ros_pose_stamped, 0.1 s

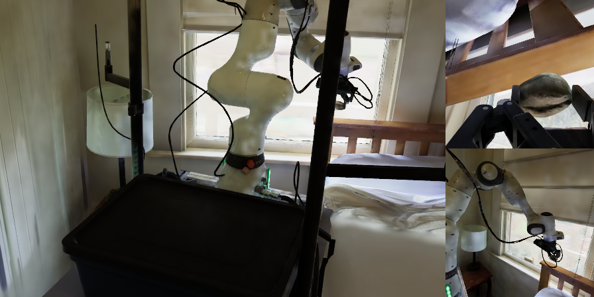R 634 -185 181, 36 -3 -93, 10 100 1, 61. Camera -1393 -417 872, 86 31 -41, 35 -94 3
pose: {position: {x: 0.6343, y: -0.1854, z: 0.1806}, orientation: {x: 0.048, y: 0.982, z: -0.006, w: 0.185}}
gripper: {position: 0.0609}

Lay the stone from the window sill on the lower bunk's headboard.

pose: {position: {x: 0.6448, y: -0.1850, z: 0.1573}, orientation: {x: 0.049, y: 0.981, z: -0.008, w: 0.187}}
gripper: {position: 0.0205}
